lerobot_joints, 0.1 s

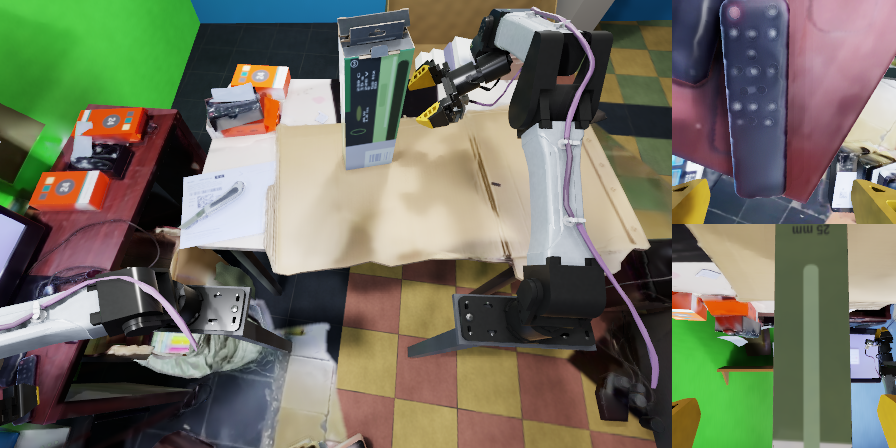R joints -1 164 140 -78 -58 74, 489 -146 176, -10 85 -52, -99 -14 -3, 93. L joints 117 154 98 -35 10 97, -177 686 17, 15 7 -99, 35 -94 -1, 72. Camera -86 0 737, 42 5 -91, 4 -100 -4
{"right_j1.pos": -0.6, "right_j2.pos": 164.0, "right_j3.pos": 140.0, "right_j4.pos": -78.4, "right_j5.pos": -58.1, "right_j6.pos": 73.5, "right_grip.pos": 100, "left_j1.pos": 117.2, "left_j2.pos": 153.8, "left_j3.pos": 98.2, "left_j4.pos": -34.9, "left_j5.pos": 9.8, "left_j6.pos": 96.5, "left_grip.pos": 78}

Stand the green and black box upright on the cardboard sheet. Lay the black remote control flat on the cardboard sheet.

{"right_j1.pos": -0.5, "right_j2.pos": 164.5, "right_j3.pos": 140.4, "right_j4.pos": -80.6, "right_j5.pos": -58.8, "right_j6.pos": 73.6, "right_grip.pos": 100, "left_j1.pos": 117.2, "left_j2.pos": 154.8, "left_j3.pos": 99.5, "left_j4.pos": -36.9, "left_j5.pos": 10.0, "left_j6.pos": 97.0, "left_grip.pos": 77}
